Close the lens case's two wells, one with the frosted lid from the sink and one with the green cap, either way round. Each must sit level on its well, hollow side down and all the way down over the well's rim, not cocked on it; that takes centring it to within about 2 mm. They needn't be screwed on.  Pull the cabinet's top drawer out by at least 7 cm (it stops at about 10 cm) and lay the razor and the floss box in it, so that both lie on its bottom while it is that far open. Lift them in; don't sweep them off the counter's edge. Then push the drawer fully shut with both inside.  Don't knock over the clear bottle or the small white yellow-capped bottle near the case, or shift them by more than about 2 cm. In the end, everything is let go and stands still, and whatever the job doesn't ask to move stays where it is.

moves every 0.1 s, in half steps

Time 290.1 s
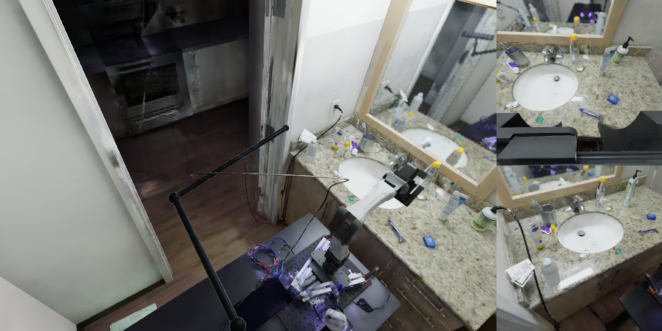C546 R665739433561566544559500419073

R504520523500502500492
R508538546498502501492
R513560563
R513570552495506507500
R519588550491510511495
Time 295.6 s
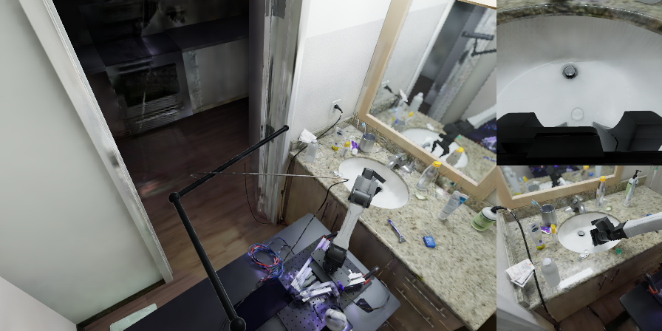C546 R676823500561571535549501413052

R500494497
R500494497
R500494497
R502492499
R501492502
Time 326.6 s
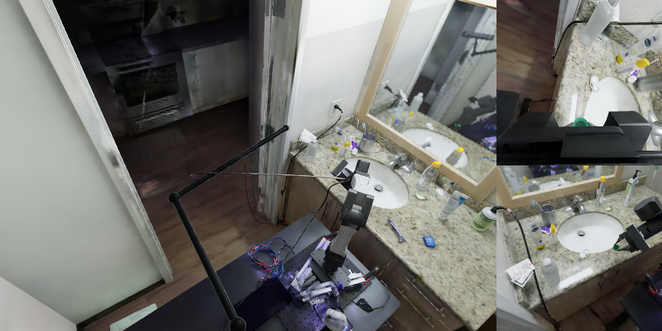C546 R633779483488576564566458562026

R500510503462480451500
R503510503462480451500
R503508503464480449500
R503506503464478449500
R503506503464478449500
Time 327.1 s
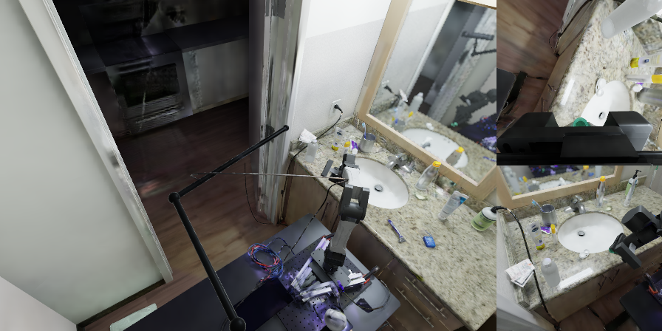C546 R631780488504587550544454577026

R502504506464478449500
R502502506464478449500
R502502509464478449500
R502502509464478449500
R502502509465478448500
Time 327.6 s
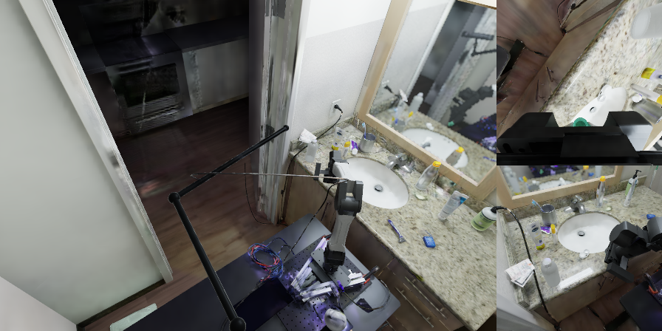C546 R629781492524590536521459589026

R502500509465476448500
R502500509465476448500
R502498514465476448500
R500496516465476448500
R499496517465476448500
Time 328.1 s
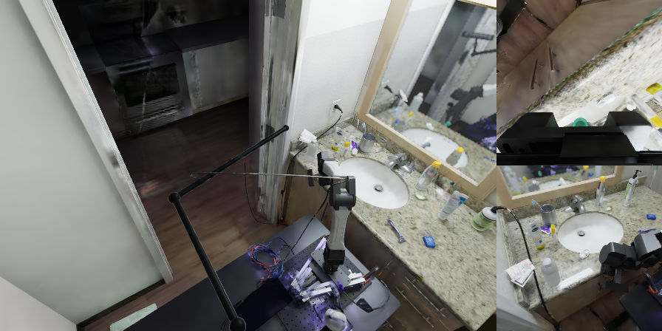C546 R627783496545585526498472596026

R499496517465476448500
R497496518465476448500
R497496521465476448490
R497500518468478454490
R497502515472480458504
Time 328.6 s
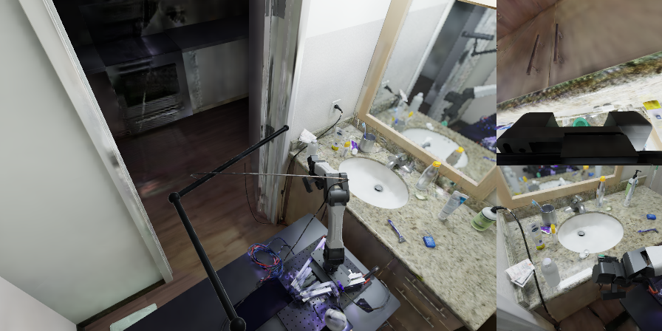C546 R625786500564574520480491598026

R499502514477484467500
R499502511485490476500
R498506510490492485500
R496510511494494490500
R494514511496494493500
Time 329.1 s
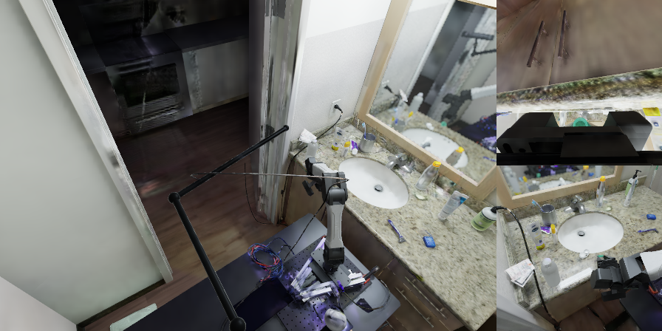C546 R626787501570569518476499597026

R495520510496496495500
R492520507496496495500
R493518504493496495500
R494514502493496495500
R494514502493496495500
R494514502493496495500
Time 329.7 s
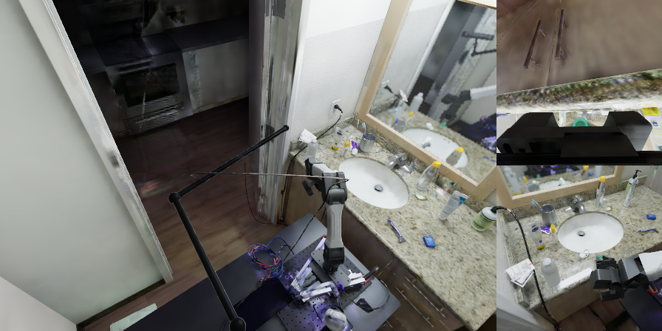C546 R626787502570568518476499597026

R494514502493496495500
R494512502495496497500
R496506501
hold
hold
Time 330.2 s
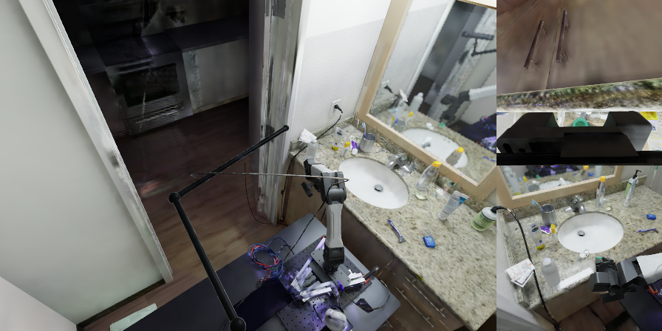C546 R625789502571568518474502597026

hold
hold
hold
R493504498504500486500
R485510495508500472500
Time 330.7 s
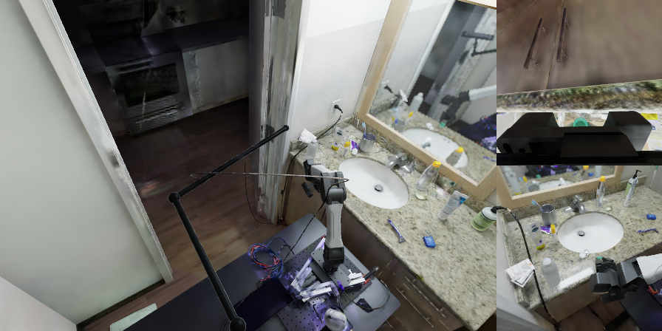C546 R625789502573565518474502596026

R486518496507500475506
R490524501507502483500
R501518504509504492508
R505522503510504499500
R506522500507504502500
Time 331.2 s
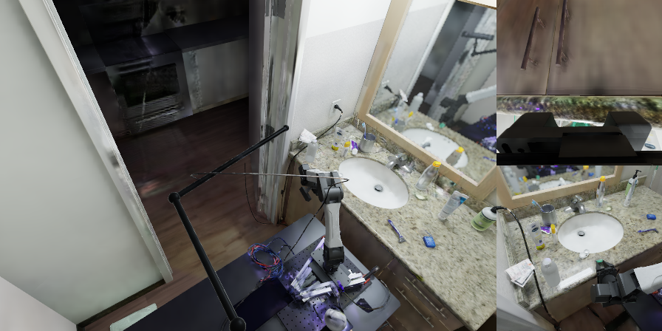C546 R622791501580556521472504596027

R506524500504504505500
R506524500502504506500
R504526499502504506500
R503526500502504506520
R506526500502504506520
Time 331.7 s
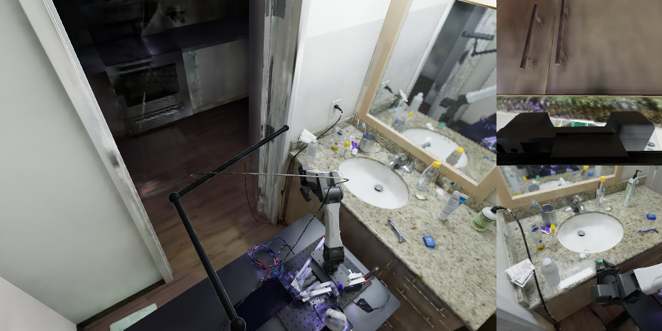C546 R622791501581554521473504596040

R501526502502502509513
R500526503501500510500
R500526503499500508500
R500526503499500508500
R500502503499500508500
R500476503499500508500
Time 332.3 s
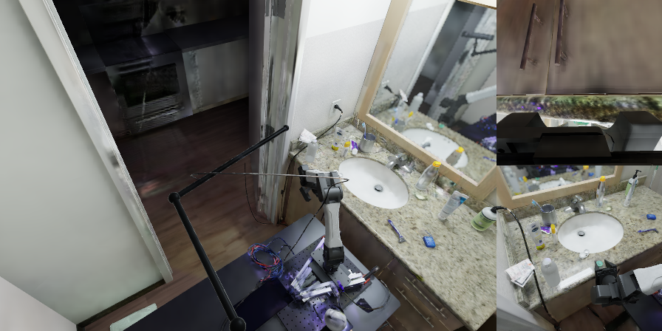C546 R622791501582554521474502596046

R500450503498500510500
R500422503498500510500
R500418500507506520500
R502416493516514528500
R504426486524520537500
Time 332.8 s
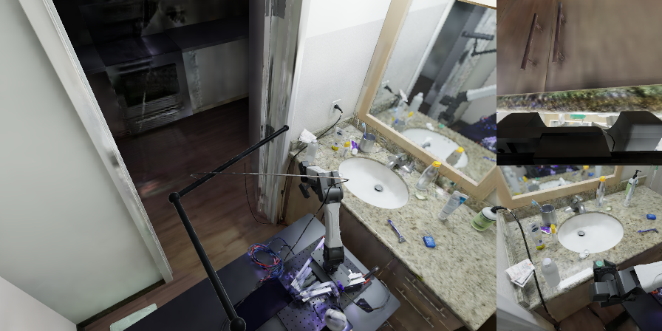C546 R621789502577561519476499597046

R504426480530524543500
R501428480534526545500
R500426482535526546500
R498428483536526545500
R497430481535526546500
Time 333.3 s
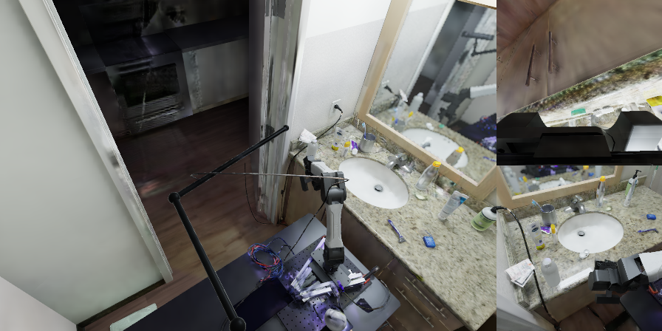C546 R622788500562576519494480598046

R496430483535526546500
R494430484536526548500
R494430484538526547500
R494430484538526547500
R493432485538526547500
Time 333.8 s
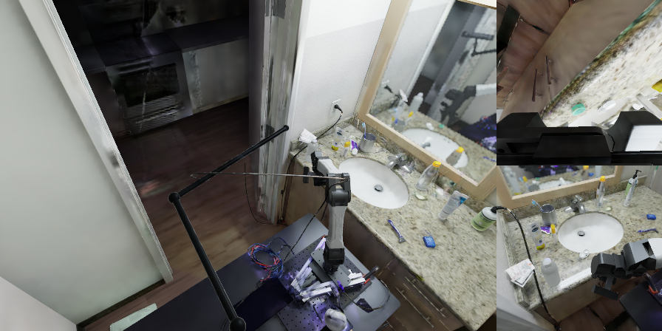C546 R623787498543587524517466592046

R493438485538526547500
R493446485538526547500
R490450485538526547500
R490452488539526545500
R488450492539526545500
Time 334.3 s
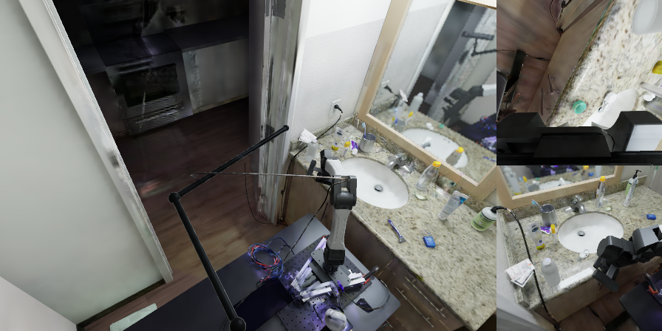C546 R623788495524591533542460581046

R488448495541526544500
R490446498542526546500
R490446498542526546500
R490444498544526544500
R489444499544526544500
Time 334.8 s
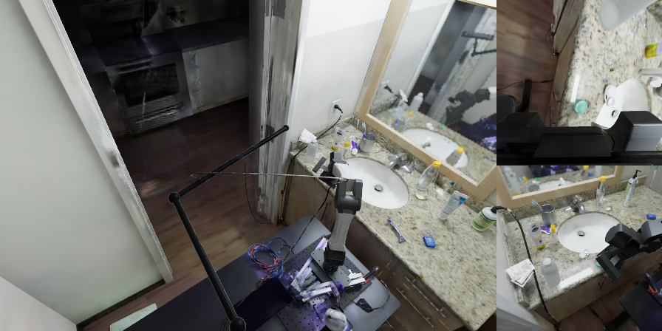C546 R623789493508589545566462565046

R486444502544524544500
R488444505544524544500
R490444506544524544500
R490446506542524543500
R490444506544526541500
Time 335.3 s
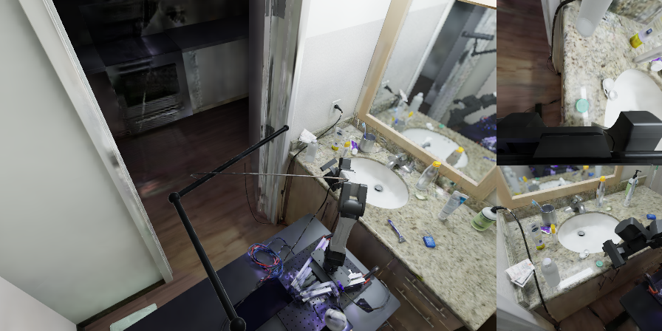C546 R623792491494580559585473546046

R491442508545526543500
R492440509545524543500
R495438512547524542500
R495438512545524540500
R492438512545524540500
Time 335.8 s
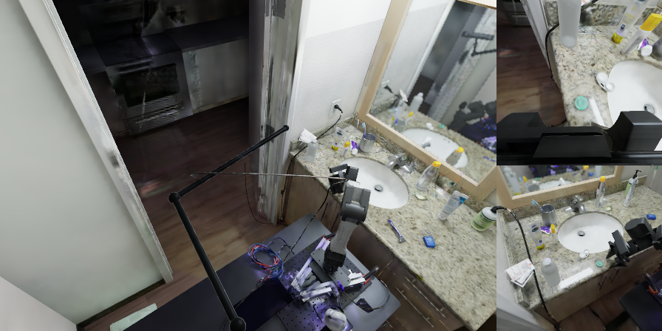C546 R622795489487566574596490526046

R492440512545524540500
R493438514538516528500
R493436514527510516500
R495436515521504506500
R496440511517502501500
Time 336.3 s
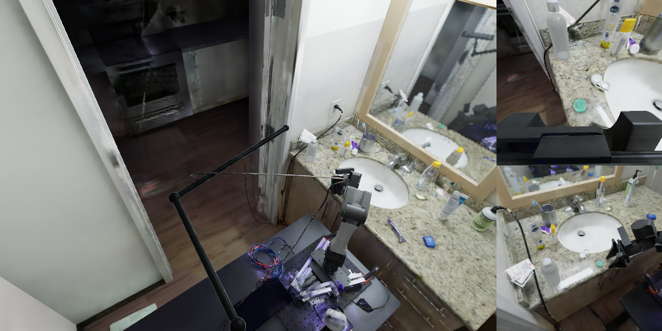C546 R622794490485554583599502516046

R497446505514500501500
R497448503513500499500
R498454501511500498500
R500466500509500498500
R499486498
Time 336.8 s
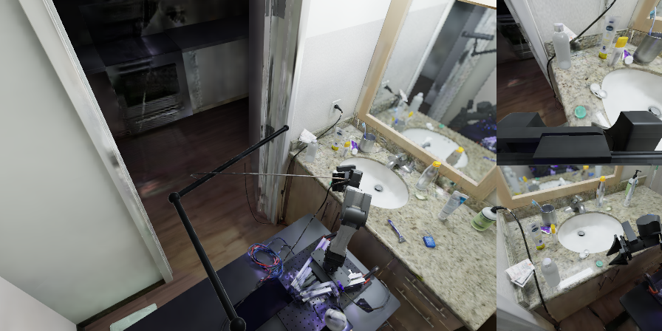C546 R621787491485548586599501516046

R500502497
R499508496
R500508497
R500508497
R500506497
R500506497
R500506497
R500506497
R502504499
R502504499
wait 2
R500504521500490500500
R497506542502482499500
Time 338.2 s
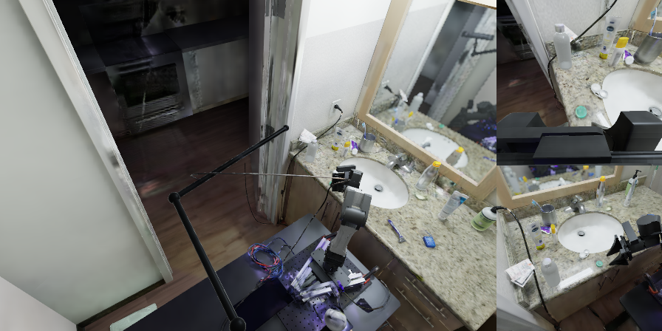C546 R621788491484548586598502518046

R498504544503482497500
R499502548505480496500
R498498547506480495500
R499498548506478495500
R500506537505484493500
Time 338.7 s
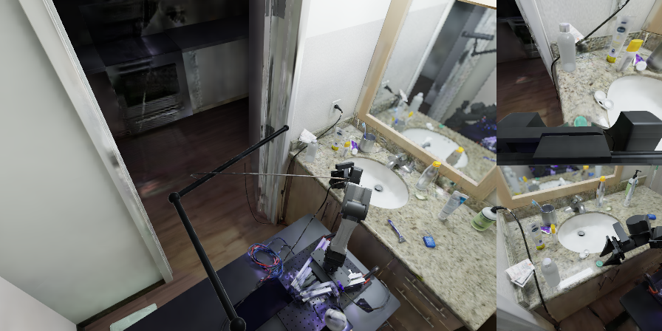C546 R621790498475547585596501527046

R500512524503488495500
R499516517502492496500
R500516518502494496500
R503516519505496496500
R503514519506496495500
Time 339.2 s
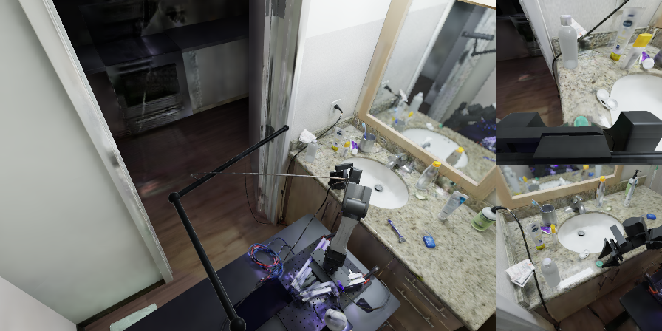C546 R620793499473548583596502529046

R503510519506496495500
R502508517506496495500
R500508516505496496500
R502508514505496496500
R501508513505496496500
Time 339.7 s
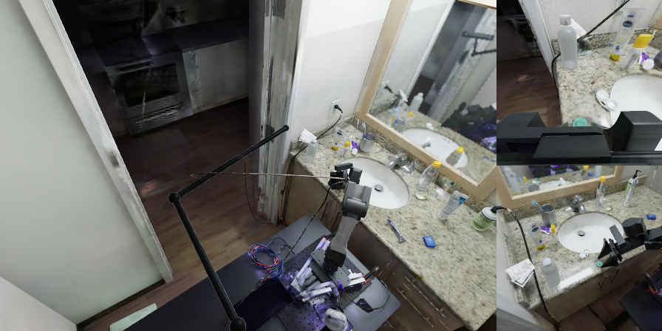C546 R620793500473548584596502530046

R501506513505496496500
R501504510505496496500
R502500509
R501496507
R501496504
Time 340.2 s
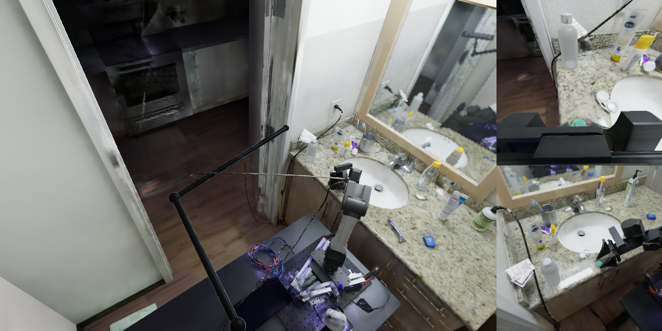C546 R621794501473547584595499531046

R500496503
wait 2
R500504497496502501500
R499512493494502502500
R496518490490502504500
R495524485488502505500
R494528481485502505500
R494532478484502506500
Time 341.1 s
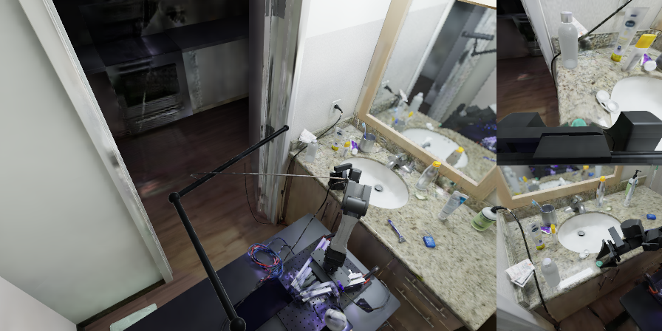C546 R621795501473547584595500531046

R494530478484502506500
R493528480484502506500
R493524480485502505500
R493524480484502506500
R493524480485502505473
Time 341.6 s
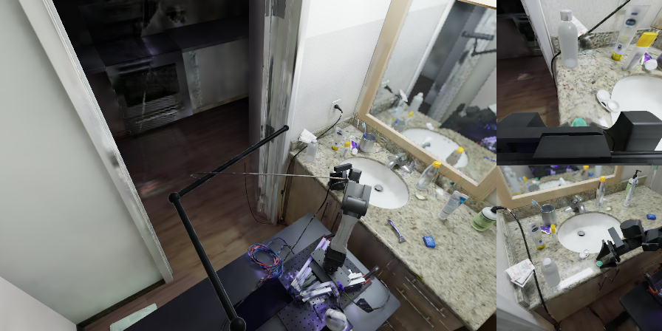C546 R620796501472547584595501532041

R493524480485502505473
R497524481485502505485
R500524482487504503494
R498524483487504503494
R498522483487504503494
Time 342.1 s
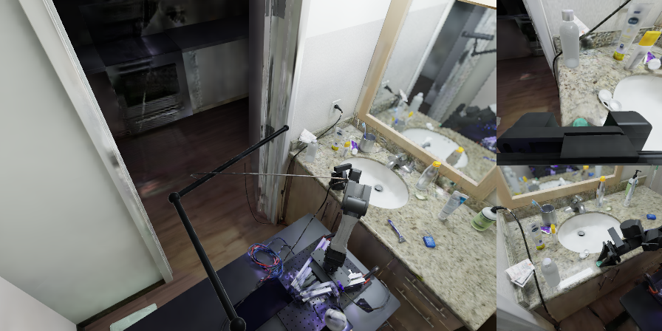C546 R620796500471548583595502532026

R498504483493502501504
R498484483497502500500
R499460480500502497500
R502438477503502497500
R511414480506506498500
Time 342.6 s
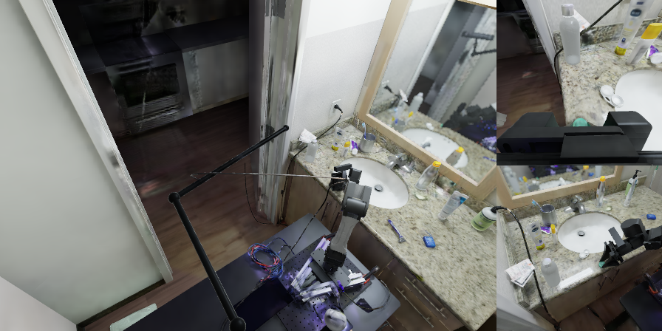C546 R619795496471553580595506531026

R523390490512506495500
R551396519518516493500
R578404547523526490500
R585420558525530489500
R566436551523524490500
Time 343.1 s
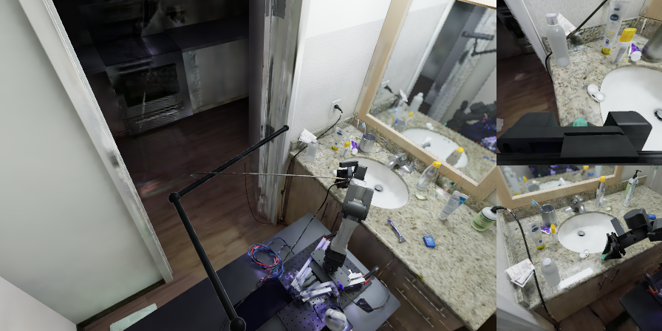C546 R626788496480556581598505521026

R558452548520522493500
R552460548519520494500
R555454551522520494500
R556446552523518493500
R552440550526516493500
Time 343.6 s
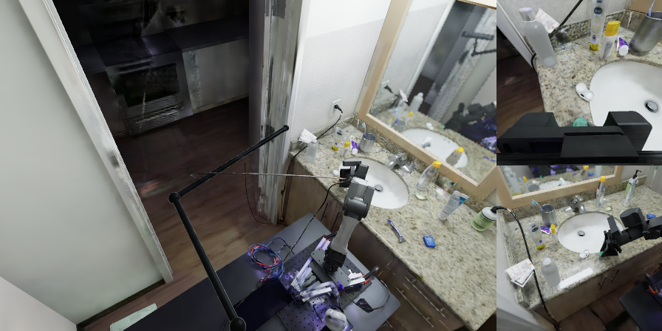C546 R632791498488558580599506511026

R546440550528514492500
R542442548525512492500
R540442550526510491500
R543440550526510491500
R538440547528510492500
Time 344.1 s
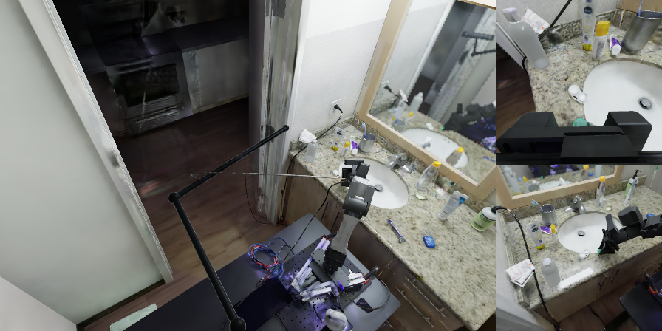C546 R635791500493559580600506505026

R535440544528508492500
R530440543528506492500
R527438543528504492500
R527436543529504491500
R527436543529502491500
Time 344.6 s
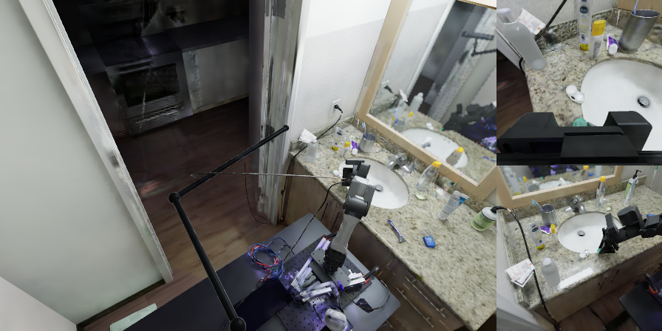C546 R636791500494559581600506503026

R525438541528502489500
R520444538526500491500
R515456532522500492500
R507468523516500494500
R506476516512500495500
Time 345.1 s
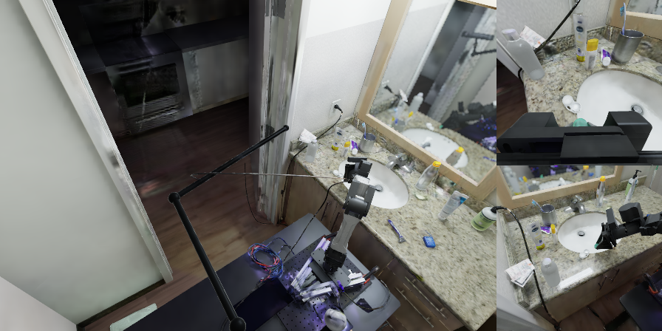C546 R639786504497551586600503502026

R504484510507500496500
R501490504
R498494501
R497496500
hold
R497498497
R497498497
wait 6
R492500518500484500500
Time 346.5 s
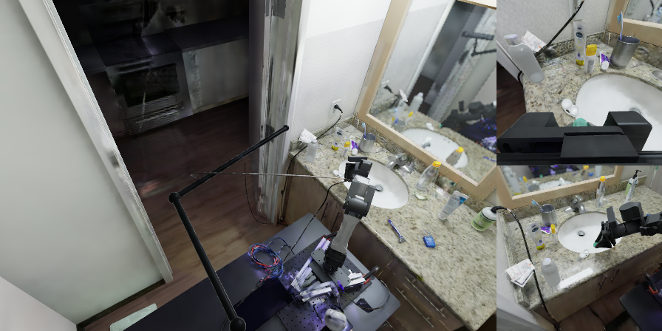C546 R640785505498549587600501502026

R486500539500470500500
R485502537500472500500
R479528537494466502500
R471560525484464506500
R471570525482462507500
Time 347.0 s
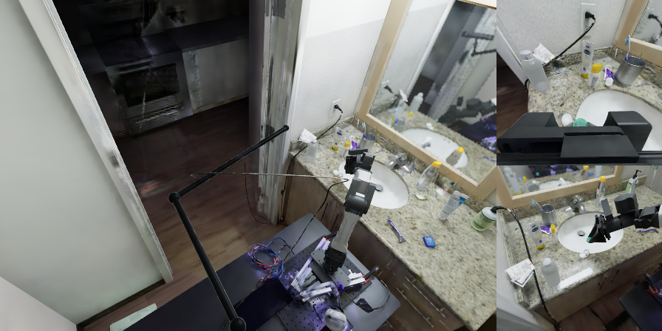C546 R640777515488544589599497515026

R472566511482470507500
R473566500485476507500
R476566497487480506500
R480568501487482506500
R484564500487484506500
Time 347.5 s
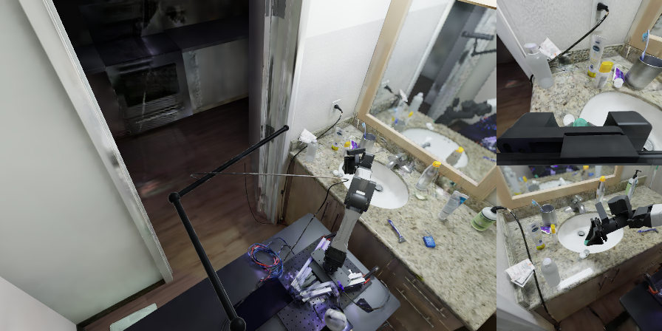C546 R639781517479546586597498524026

R485564497490486506500
R486562493490488506500
R485564495490490506500
R488566495490490506500
R488564495490490506500
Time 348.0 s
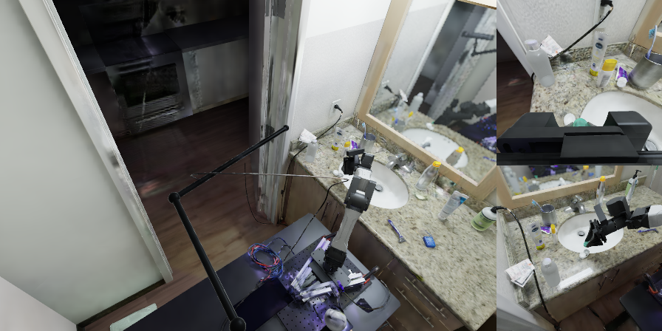C546 R638783517477547585596499527026

R488560495491490505500
R488556495491492505500
R488554495491492505500
R489554494491492505500
R490548495493494504500
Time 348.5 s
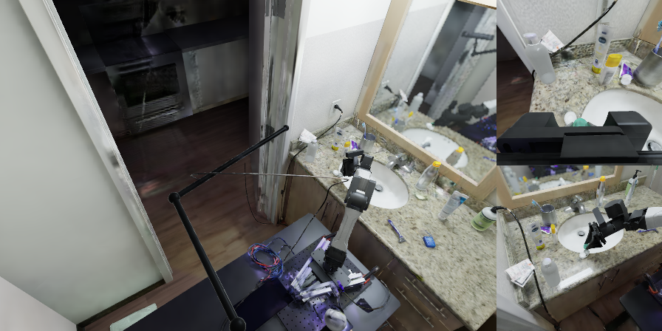C546 R637787517475548584596500529026

R492532494494496502500
R493514495
R496506495
R498506494
R499504496
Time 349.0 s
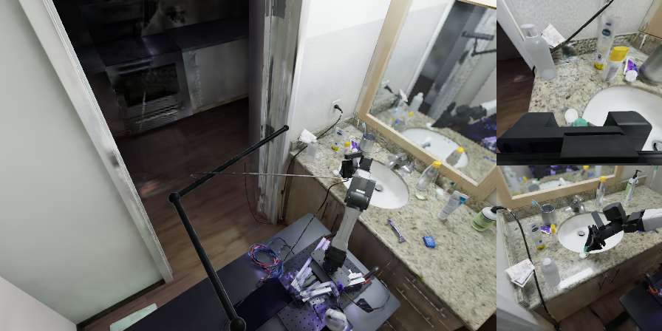C546 R637790516473549583595502530026

hold
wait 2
R500500500500498500500
R498504501
R498504501
R498504501
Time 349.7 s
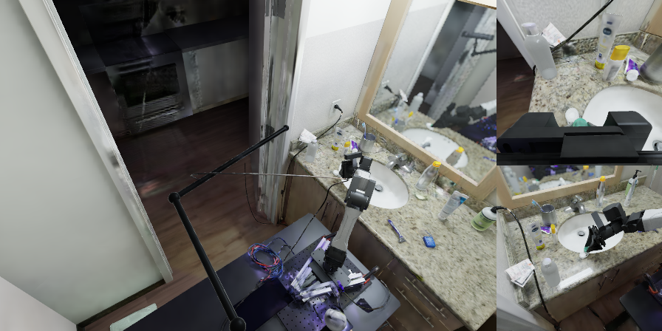C546 R637790516472549582595502531026

R498504501
R500504500
hold
hold
R498504501
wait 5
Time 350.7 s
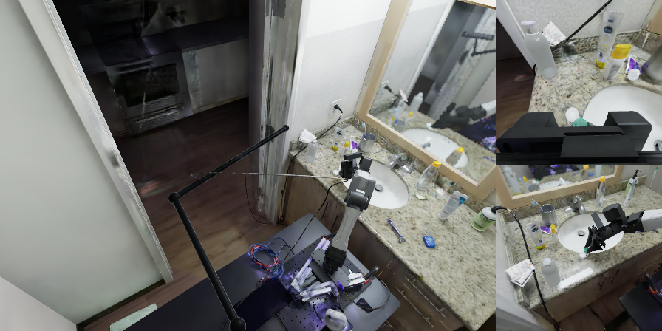C546 R636791516472550582595502531026

R500498500500500500517
R501498502500500500517
R501498502500500500511
hold
hold
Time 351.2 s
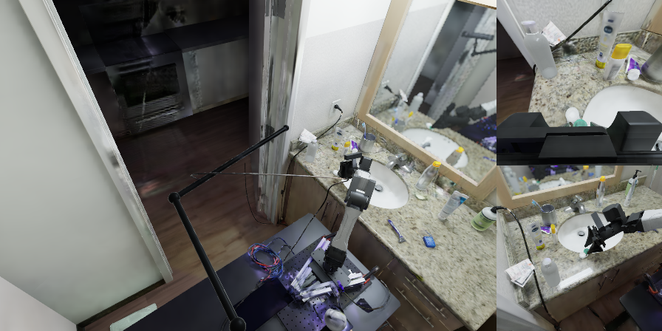C546 R636791516472550582595502531042

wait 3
R501480502504500499500
R500462500507500496500
R502432496507500496500
R503402492507500496500
R507402481506500498500
R510402472507500496500
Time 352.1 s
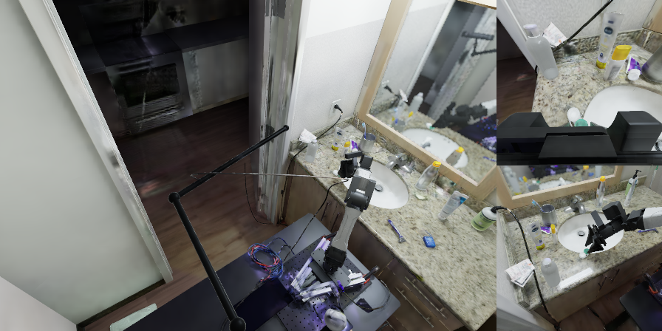C546 R636788515471551581595504532042

R512416465507500496500
R514434467507500496500
R508448469506500498500
R504454470
R501458467
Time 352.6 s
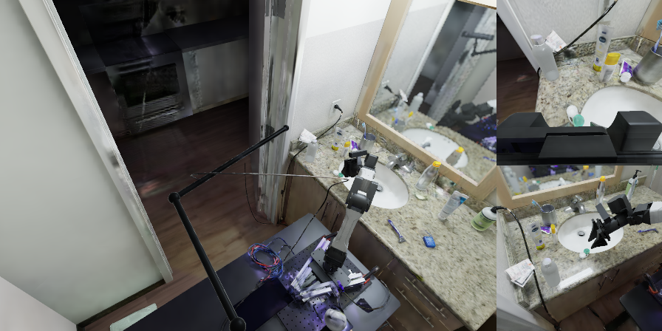C546 R639783512471550582595503531042

R500460466502500499500
R500462466
R499466472
R496466477
R494468478
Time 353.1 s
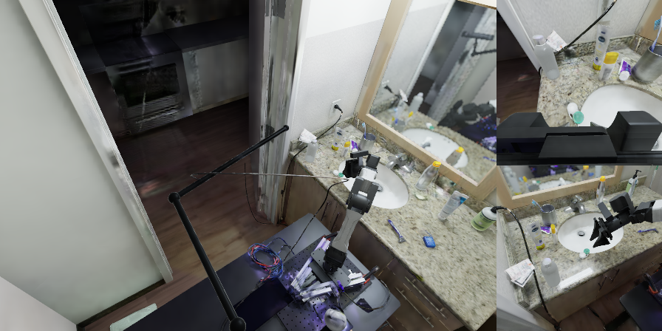C546 R640782510471550581595503532042

R493468480
R494466481
R497464481
R498466486
R501474492
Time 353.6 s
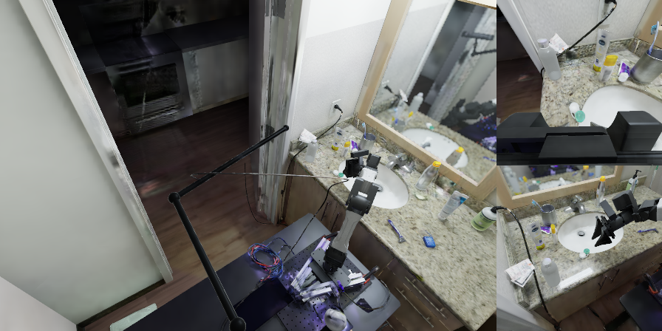C546 R639779508471550582595502532042

R500488494
R499496496
R499496496
R499494496
R500492497
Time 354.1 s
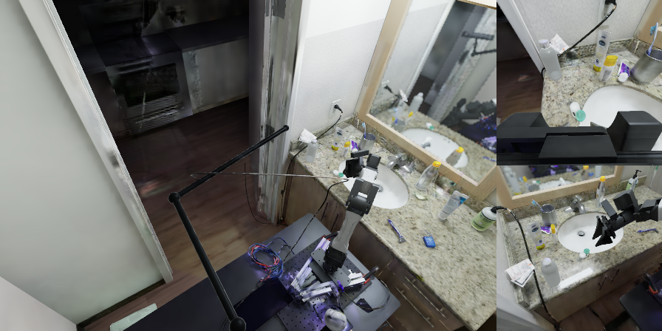C546 R639779507471550582595502532042

R502494499
hold
hold
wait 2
R505502472504510507500
R511504443507520515500
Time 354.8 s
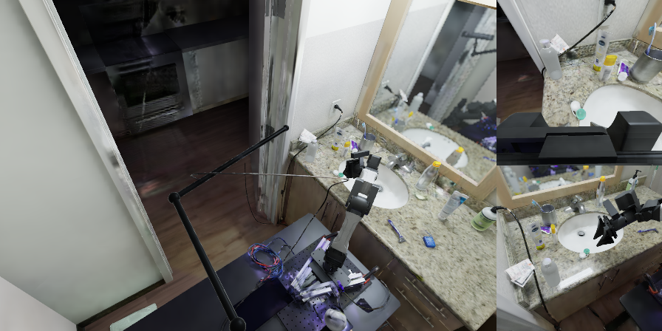C546 R639780504472550582595504530042

R516498436512524516500
R525480444519528516500
R529466454525530513500
R523466459526528512500
R524470455526530515500
